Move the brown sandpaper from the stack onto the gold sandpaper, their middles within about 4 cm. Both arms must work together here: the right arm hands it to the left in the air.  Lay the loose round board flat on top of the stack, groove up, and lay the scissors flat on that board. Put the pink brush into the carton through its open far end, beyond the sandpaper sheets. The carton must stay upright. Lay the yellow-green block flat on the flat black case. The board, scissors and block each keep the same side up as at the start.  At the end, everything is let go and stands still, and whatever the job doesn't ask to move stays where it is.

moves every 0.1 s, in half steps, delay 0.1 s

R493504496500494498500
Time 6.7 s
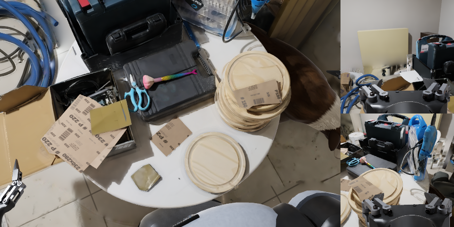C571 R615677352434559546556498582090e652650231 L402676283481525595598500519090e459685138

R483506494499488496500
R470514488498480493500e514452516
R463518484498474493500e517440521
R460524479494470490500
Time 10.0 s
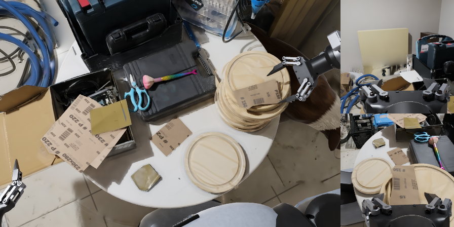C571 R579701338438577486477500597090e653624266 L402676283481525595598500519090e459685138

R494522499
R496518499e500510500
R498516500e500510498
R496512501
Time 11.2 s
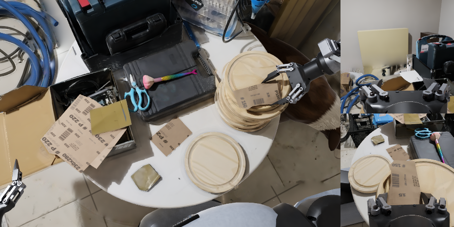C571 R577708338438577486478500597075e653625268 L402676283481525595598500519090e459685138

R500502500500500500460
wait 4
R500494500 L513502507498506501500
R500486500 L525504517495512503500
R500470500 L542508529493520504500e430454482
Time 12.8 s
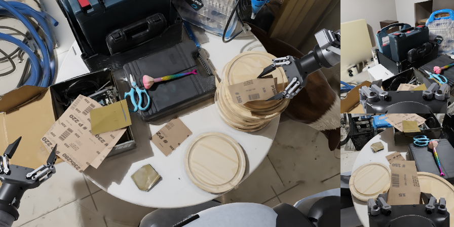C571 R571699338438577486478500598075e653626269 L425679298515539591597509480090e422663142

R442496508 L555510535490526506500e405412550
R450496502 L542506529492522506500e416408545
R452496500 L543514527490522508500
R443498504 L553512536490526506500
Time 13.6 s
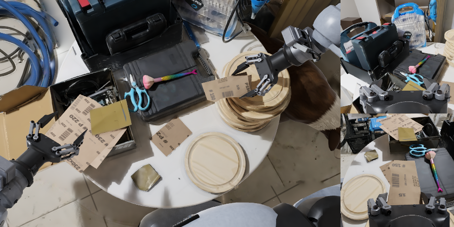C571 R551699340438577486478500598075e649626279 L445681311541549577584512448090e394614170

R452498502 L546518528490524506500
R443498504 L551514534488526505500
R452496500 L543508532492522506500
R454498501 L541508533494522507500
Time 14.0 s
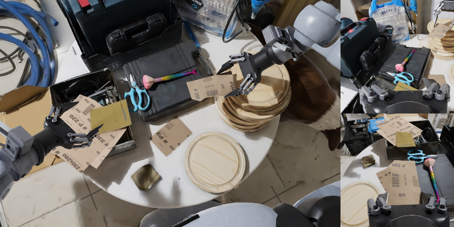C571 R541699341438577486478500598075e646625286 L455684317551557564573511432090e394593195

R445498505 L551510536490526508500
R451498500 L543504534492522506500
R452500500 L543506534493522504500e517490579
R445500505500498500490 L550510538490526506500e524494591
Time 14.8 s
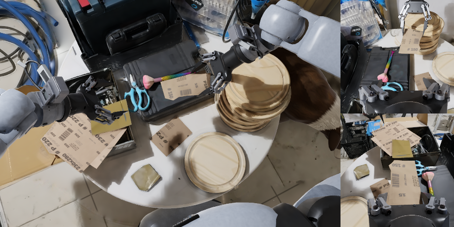C571 R521700342438577485477500597075e637625299 L474687329563569536545506411090e403585229

R464496505 L531504531495516503500
R467496506 L528504526495514503500
R472496505 L528502522497512503500
R478496505 L522502520497510503500
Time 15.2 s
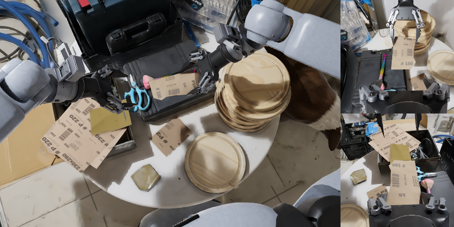C571 R513700343438577485477500597075e633626304 L481688334565572525533503406090e409585242

R483496504 L517502515498508501500
R489494503 L508502510
R489494501e492490508 L507502506500504500500
R489496503e491488510 L511502505498506501500
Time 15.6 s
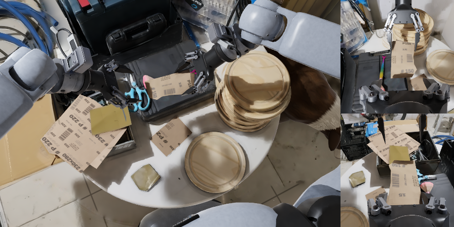C571 R510700343438577485477500597075e631625306 L484689337565573521528502404090e412586247

R489496503 L513500507498506501500
R489496503 L510500509498504501500
R487496503 L510502509498504501500
R491496504 L509502506
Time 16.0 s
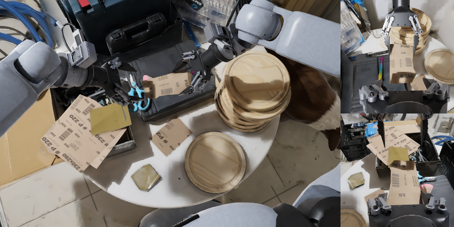C571 R508700343438577485477500597075e629624308 L486689338565574518525501403090e414586250

R495496503 L505500503
R498496501
R498496501
R498496501
R498496501
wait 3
L506508501
L512516503
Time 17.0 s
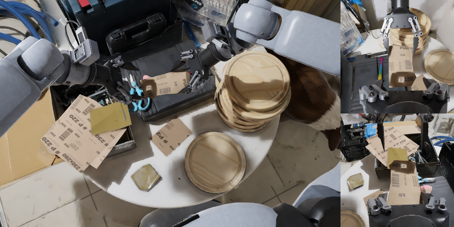C571 R507699344438577486477500597075e629624308 L487689338565574517524501403090e416587252

L522526504
L525530506
L518522503
L514516503
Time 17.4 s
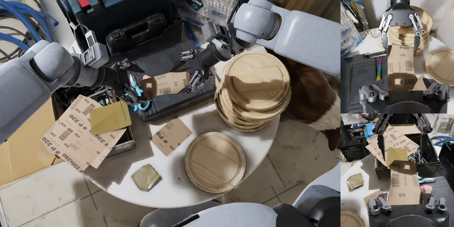C571 R507699344438577485477500597075e629624308 L491694339565574516524500403090e417589255

L513514505
L515516504500502500500
L512512503e496518507
L508508502e491518502
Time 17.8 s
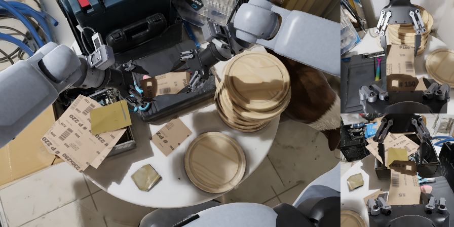C571 R507699344438577485477500597075e629624308 L494697340565574516523500403090e418591257

L507508504
L507510504
L507512504
L506508501
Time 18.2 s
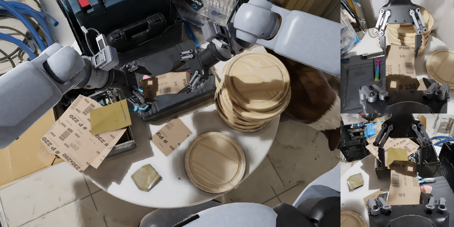C571 R507699344438577485477500597075e629624308 L496699340565574516523500403090e417593258

L501504502502500500460
L500502502502500500460
L500502500500502500460
L500500500500502500460
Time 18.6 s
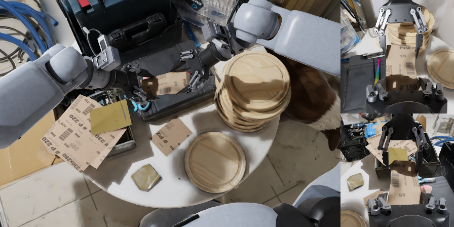C571 R507699344438577485477500597075e629624308 L496700340565574516523501403072e418594258

L498500500500500500460
L499500498500500500460
hold
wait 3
R500500500500498500516
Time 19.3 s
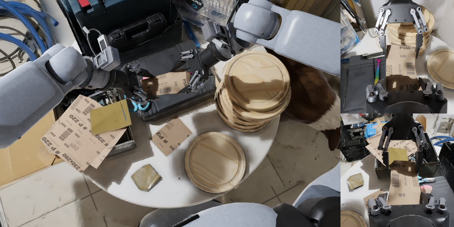C571 R507699344438577485477500597075e629624308 L496700340565574516523501403072e418594259

R500500500500498500516
R500500500500500500513
hold
hold
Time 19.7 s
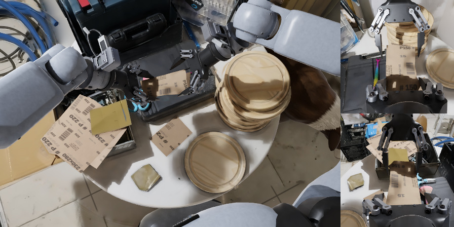C571 R507699344438577485476500597089e629624309 L496700340565574516523500403072e418594258

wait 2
R506488501499502498500 L486500498
R510478502 L472502495
R510472501497508497495 L450510487
R511476497491516496495 L437516482
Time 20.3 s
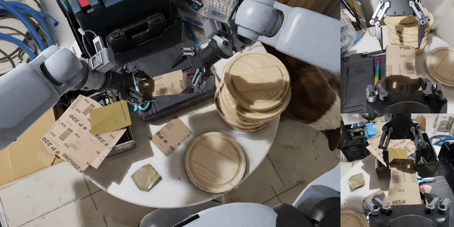C571 R508697344439578485479501598089e629623308 L492700339566574516523501403072e416594257

R505482495495510497500 L452514488
R501492494495510497495 L454518486
R502498490491516494500 L447524480
R505498489489520493500e503484495 L431532478
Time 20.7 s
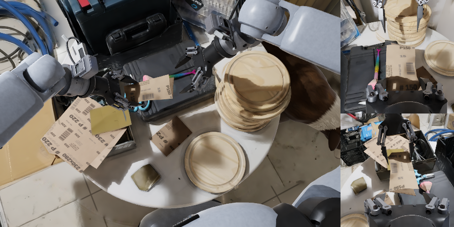C571 R510694343440579487489508599083e631623306 L482703336566574516523501403072e412595253

R500496492493510496500e500480498 L460520486e478520482
R504502493493510494495 L462520486e478520482
R502506490489516493495 L453524482
R502504486489518493500 L435532479
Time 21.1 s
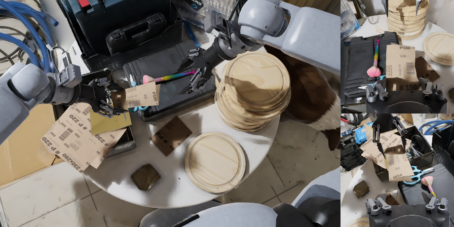C571 R510694341442580488501515599079e631619306 L472708333565574516523501403072e407599249

R504504491493512494500 L456524485
R506506491494512492500 L458522485
R505506489490518491500e481432501 L449528481
R505504487490518489500 L433536479
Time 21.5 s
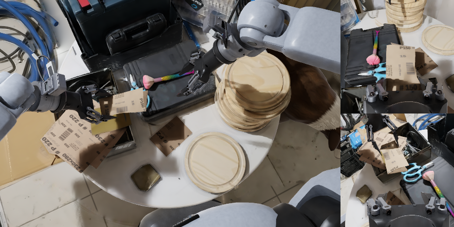C571 R510694339444582489513522597077e629610306 L461712330566574516523501403072e404602246

R508506494494510492500 L460524486
R506506491493512494491 L468524490
R505506489489518493491e480450497 L466528487
R505504489490516491494e476448498 L458532485
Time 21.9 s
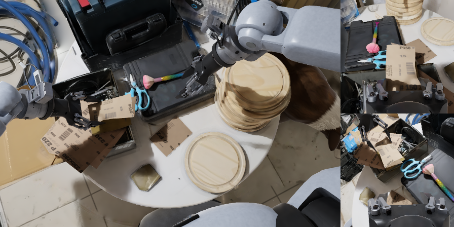C571 R511695337446584490525528593072e627601305 L453718327566574516523501403072e402605244

R506504493494510492500 L473522491
R506504493495510495500 L483520494
R504504493493512496500 L487522495
R504504493493510494500e474456497 L487522493
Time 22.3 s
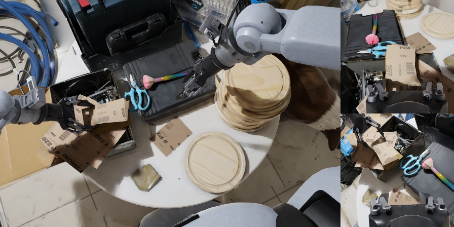C571 R512695335449585490535532588068e623594305 L447722325565574516523501403072e401608243

R503504495495508495500e469448498 L491518496
R505504497497506495500 L493514496
R505506497 L495510497
R503502497499504498500e474462495 L497510497
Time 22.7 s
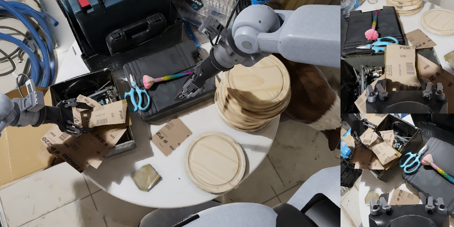C571 R512695334450586490541534585068e619587305 L446725325565574516523501403072e400610244

R503502497497506497500e464450495 L495512497
R507502496497506495500 L495516495
R505504497497506497500 L497514495
R502502499e478474498 L500508498500502500519
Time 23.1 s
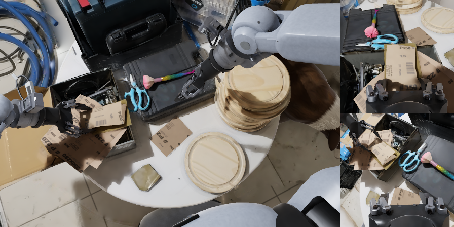C571 R512695333451587490545535582068e615581304 L444727324565574516523501403072e400611244

Re478476498 L500502500500502500519
R504502501 L502502499500502500516
L502502499500502500505
hold
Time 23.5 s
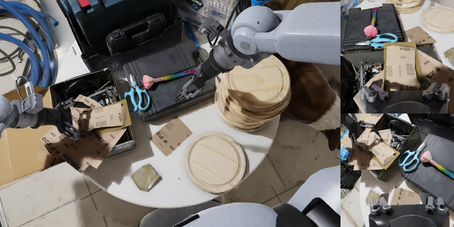C571 R512696333451587490546535582068e613579304 L444728324566574516523501403089e400612244

hold
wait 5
R514504487 L500484498
R529506476 L501466496
R544510466e517478467 L513458491500500498487
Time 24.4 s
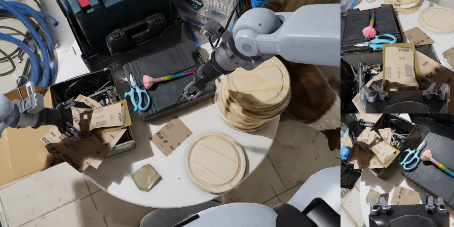C571 R514696332451587490546535582068e614578302 L445726324566574515522501402089e400611244

R552512458e514468460 L525462482501498496487
R549512461 L528470480501498496491
R545510460 L539480477501500496484
R550510457e514476460 L553486472501500496486
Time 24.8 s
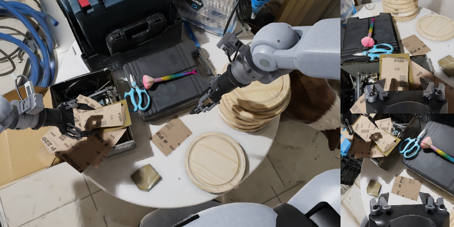C571 R523699325452587490546535582068e618575296 L449720321567573516522501402077e399606240

R554512452e505466456 L561488464499502496490
R539510469 L537492475
R535508470 L541494475501500496485
R544508464e509482465 L553496472501498494486
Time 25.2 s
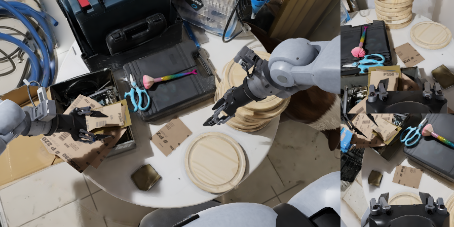C571 R533701317452587490546535582068e621571288 L460717316569571516521501402061e398604237

R551512455e507478458 L566496461500502494491
R539510469 L544496472
R537508468 L544494474501500496485e491504485
R547510462 L553496472501498496485e490508483
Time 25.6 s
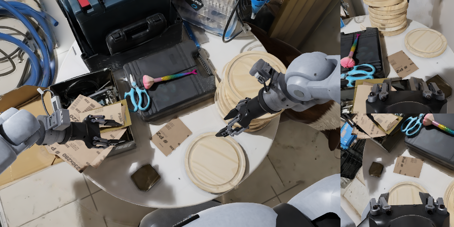C571 R542703309451587490546535582068e623568281 L470716310571568516521501402047e398603235

R553512454 L567494464500500494490
R537508468 L548496473
R537510470 L546504473501502496489
R546516464 L555510471501500496489
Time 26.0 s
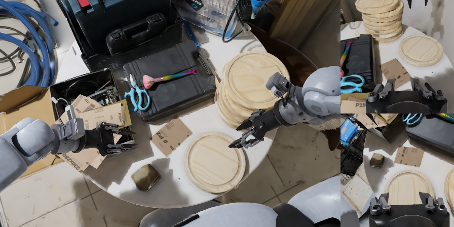C571 R551705302451587490546535582068e623565275 L481716305573566516521501402034e397604233

R553518456 L566514461499502496493
R532510473 L540508473
R525520482498500500490 L537518476499500498491
R530534481500500500490 L543532476500498498491
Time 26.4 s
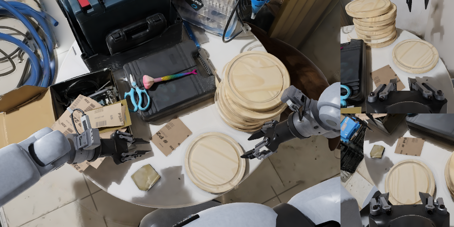C571 R559708295451587490545535582067e623563272 L491718300575564516520501402024e397606235

R537544476500502500493 L557540461498502500494
R525528484 L536526474
R517536492499502498492 L533528475498500500492e501526513
R515554498500500498492 L539540477500498500492e503536519
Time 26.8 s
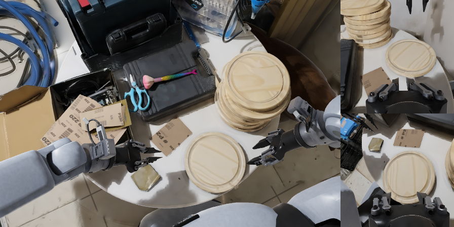C571 R564714292451587490546536582059e624566274 L499724295575564516520501402017e398609239

R517564496500500500494 L553546464499500498495
R515544500 L536532474
R512540501500500500494 L531528477498500500493
R510544502500500500495 L530530481500500502493
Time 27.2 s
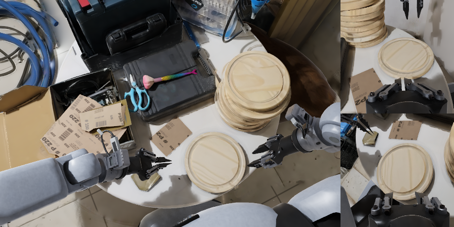C571 R567725291452587490546535582050e630576281 L507732291575564517521501402005e399617244

R508544502 L533530477
R507534504 L525524484
R507528504 L520518487
R505516505 L510510492
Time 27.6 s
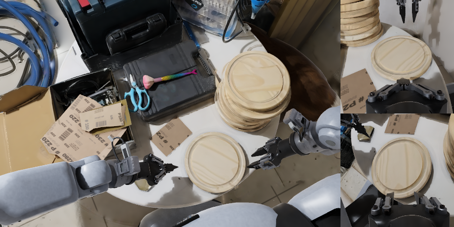C571 R568733291451587489546536581046e634583284 L513737287575564516520501402000e401621248

R503514505 L508508494
R503514503 L507510496
R503514503 L510510494
R503514503 L507510496
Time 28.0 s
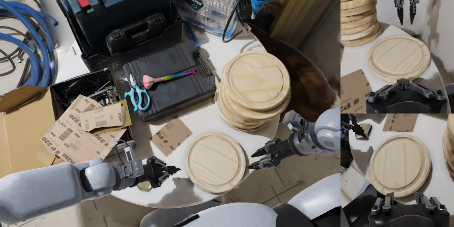C571 R569736291451587489546536581046e635586285 L515739286575564516520501402000e402623249

R503514503 L507510496
R503514503 L507510496
R503512505 L507508496
R501508504 L502506499
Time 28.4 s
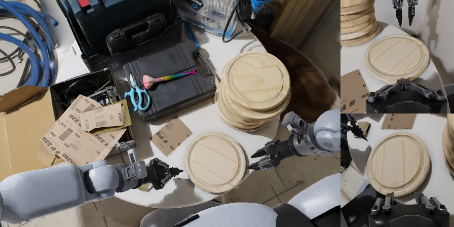C571 R569738291451587489546536581046e636589286 L516741285575564516520501402000e403625250

R501504504
hold
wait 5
R500506500 L500506500
R500510500 L500512500
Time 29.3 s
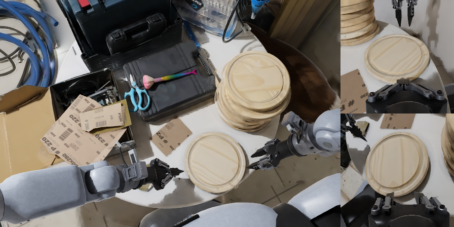C571 R569739291452587490546535582046e637590286 L517741285575564516520501402000e403626250

R498520500 L502520499
R498526500 L504526499
R496526499 L504528499
R496526501 L506528500
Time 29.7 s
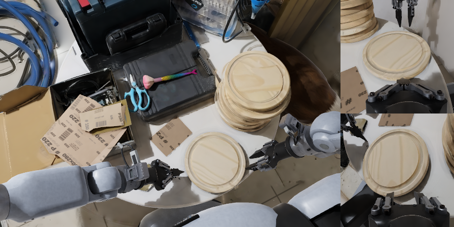C571 R569743291452587490546535582046e639595286 L517746285575564516520501402000e405629252

R492520500 L508522500e520506526
R490514499 L512514501e522500528
R486506498 L512508503
R486504498 L511504505
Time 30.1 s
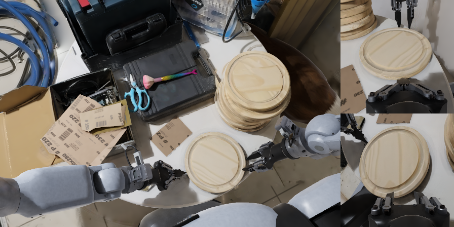C571 R567747291452587490546535582046e641600286 L519750285575564516520501402000e408631256

R486500497 L512502503
R487498495 L512498503e516492519
R485492494 L510490501e514484518
R484486492 L509482498
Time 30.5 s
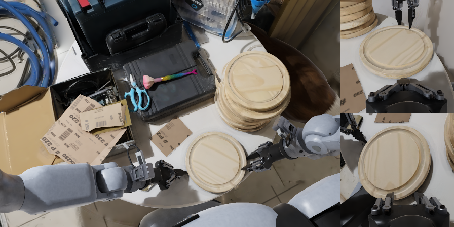C571 R567748291453588490547534582046e641601286 L520751285574565516521501402000e409630258

R482474489 L508468494
R482464489 L508458494
R481458487 L506452493
R479456484 L504450491
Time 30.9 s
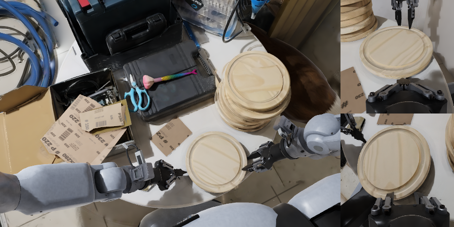C571 R567744290454588490547534582046e640597286 L519746285574565516521501402000e409626258

R481464485 L506458491
R481470487 L506466493
R482480489 L507478496
R484488492 L509486498
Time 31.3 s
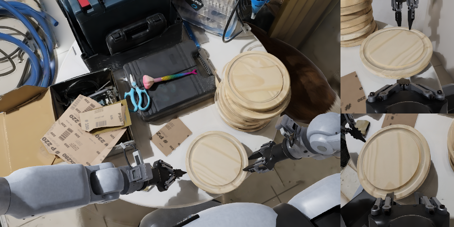C571 R566739289454588490547534582046e637590286 L519740284574565516521501402000e407621256

R484492492 L509490498
R484492492 L509490498
R484490492 L509492498
R484490492 L509492498
R483492494 L506492500
R483492494 L506492500
R483492494 L506494500
R485492494 L506494500
R485492494 L506494500
R483492494 L506494500
R485492494 L506494500
R485492494 L506494500
R483478494 L506480501
R481464495 L504464501
R479442495 L501442504
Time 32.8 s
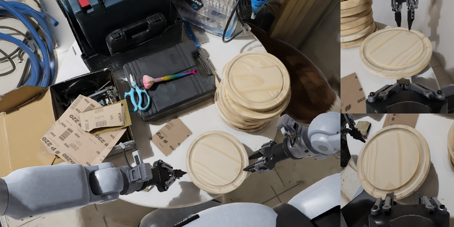C571 R566737289454588490547534582046e635587285 L519738283574565516521501402000e407619254

R479426495 L501426504
R476416496 L499414506
R477412494 L499408504
R476410496 L499404506e478446447
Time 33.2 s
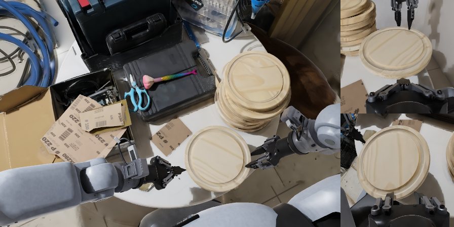C571 R564723290454588490547534581046e628573280 L517725284574565516521500402000e404609249

R476410496 L499404506e479452443
R478414498 L501408511
R481418501 L503412513
R492434516 L514430526
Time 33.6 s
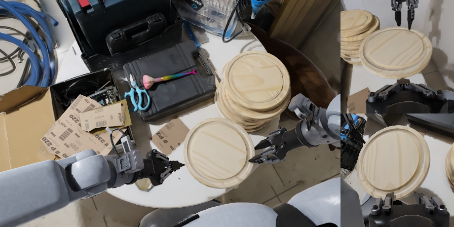C571 R563706291453588490547534581047e619558268 L516707285574565516521500402000e401599240

R503450530 L525446539
R513470547 L538468553
R521484557 L544482563
R511492538 L534490546
